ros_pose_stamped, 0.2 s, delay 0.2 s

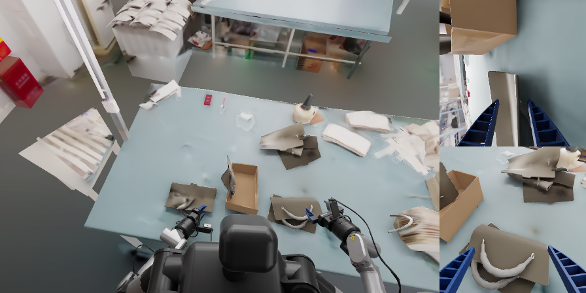R 345 -427 244, 77 28 -58, 37 -93 3, 102. L 369 144 48, 73 -44 -52, -53 11 -84, 40. Camera -89 46 1387, 56 2 -83, 4 -100 1
right_pose: {position: {x: 0.3450, y: -0.4266, z: 0.2441}, orientation: {x: -0.871, y: -0.172, z: -0.454, w: 0.073}}
right_gripper: {position: 0.1022}
left_pose: {position: {x: 0.3691, y: 0.1436, z: 0.0479}, orientation: {x: -0.497, y: 0.717, z: -0.446, w: 0.200}}
left_gripper: {position: 0.0399}

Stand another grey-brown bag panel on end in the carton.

left_pose: {position: {x: 0.3744, y: 0.1391, z: 0.0448}, orientation: {x: -0.495, y: 0.717, z: -0.447, w: 0.200}}
left_gripper: {position: 0.0403}
